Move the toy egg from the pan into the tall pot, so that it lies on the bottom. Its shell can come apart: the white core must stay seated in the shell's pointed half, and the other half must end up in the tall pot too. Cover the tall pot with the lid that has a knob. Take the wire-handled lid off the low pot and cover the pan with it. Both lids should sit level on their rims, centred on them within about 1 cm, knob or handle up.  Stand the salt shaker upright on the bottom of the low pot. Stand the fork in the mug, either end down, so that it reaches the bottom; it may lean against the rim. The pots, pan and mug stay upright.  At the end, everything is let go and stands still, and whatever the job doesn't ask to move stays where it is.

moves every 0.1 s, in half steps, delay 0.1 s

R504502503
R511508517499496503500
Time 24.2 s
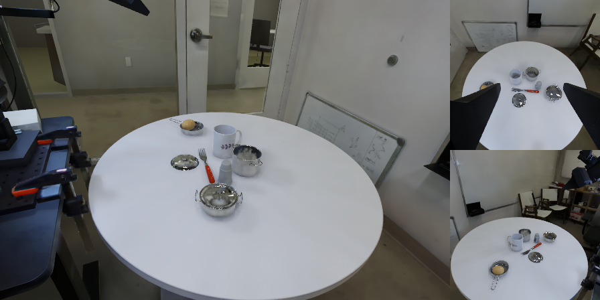C530 R456504404574562525534497406086

R524516533499492507500
R537524549498490510500
R544536563498486513500
R550548580498484514500
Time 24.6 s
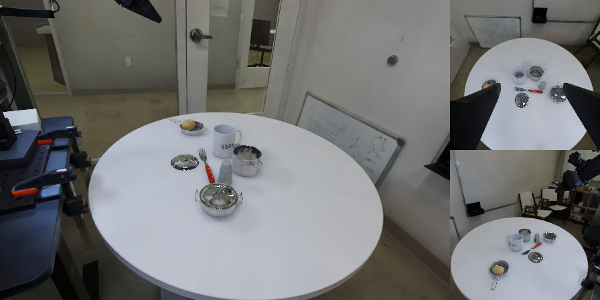C530 R463509413568567528540498408086

R552560592498482517500
R552574604498480517500
R547592613497480520500
R541606618495480521500
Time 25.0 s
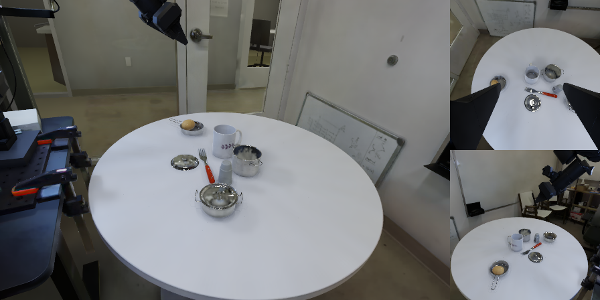C530 R473525433555576535552502414086

R531620621495478521500
R518632621495478521500
R504638617495478521500
R494642609492480520500
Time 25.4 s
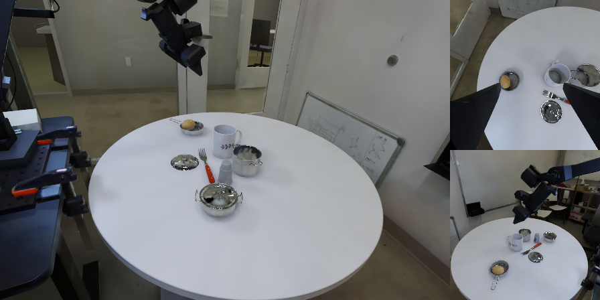C530 R477552457537585538563508423086

R485640600493482517500
R474636585493484517500
R468628573495484516500
R468612560496486513500
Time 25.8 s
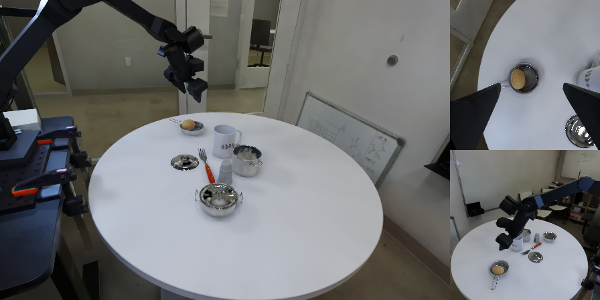C530 R471580474522590537570512430086

R471594544496490509500
R475568531497492506500
R485538519497494504500
R495512507
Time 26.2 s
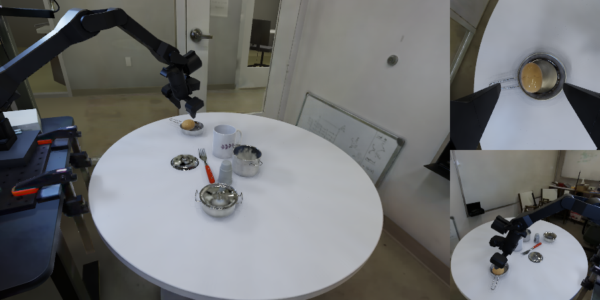C530 R466595480515592536573514434086

hold
hold
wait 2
R507502505500496500495
R515504508500490500495
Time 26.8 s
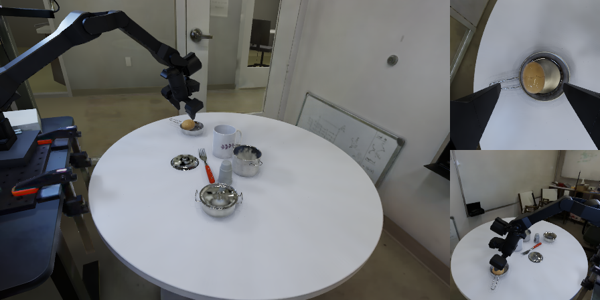C530 R467595481514592536574514434083

R520504508500486500494
R520506508500486500494
R513514507500488500495
R508518507500488500494
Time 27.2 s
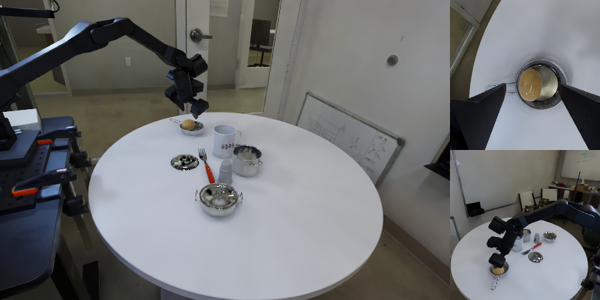C530 R470596482511592538580515441073

R505520504500492500494
R499522503500496500494
R498522501500500500494
R498524501500500500494
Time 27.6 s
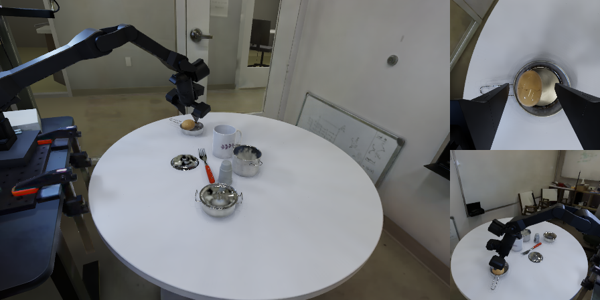C530 R470601483509592538582515445057

R498524501
R496522502
R502520499
R506518495
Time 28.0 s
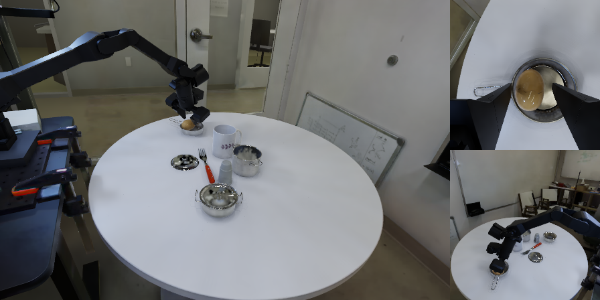C530 R470605484509592538582515445056

R507514496
R504512498
R503508501
R498508501
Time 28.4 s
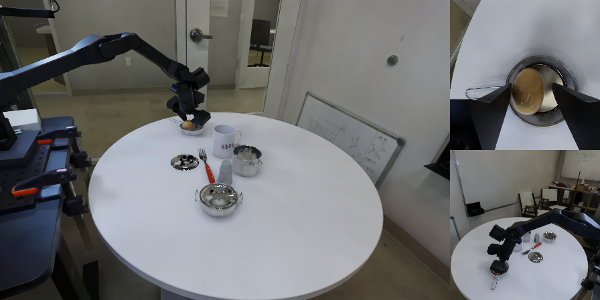C530 R471607483509592538582515444056

R498504501500500500495
R499504498500502500495
R499502498500500500494
R500500500500500500494
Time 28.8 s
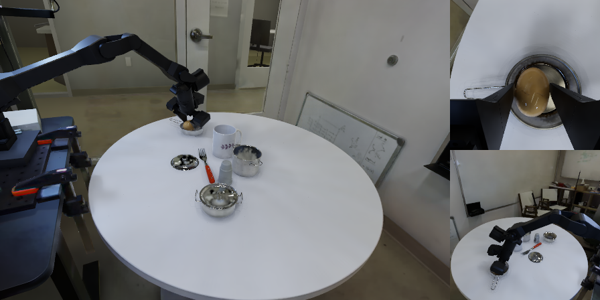C530 R471608483509592538582515444049

R500500500500500500494
R501498502500500500494
R500502500498500501495
R500500500500500500495
